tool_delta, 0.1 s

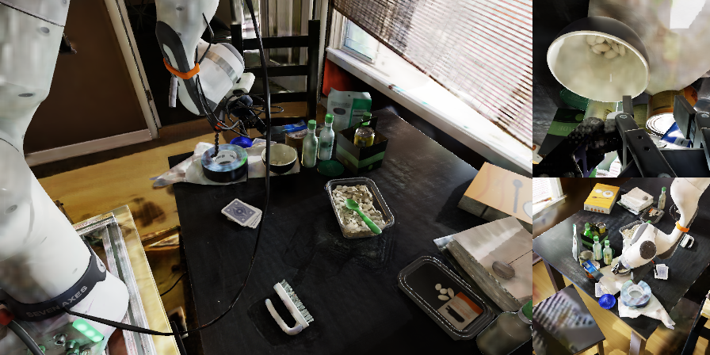R -15 514 813, 56 82 9, -37 15 92, 41. Camera 631, -2 65 76, 100 2 0

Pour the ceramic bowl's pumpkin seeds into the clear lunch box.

R501500503500500500501
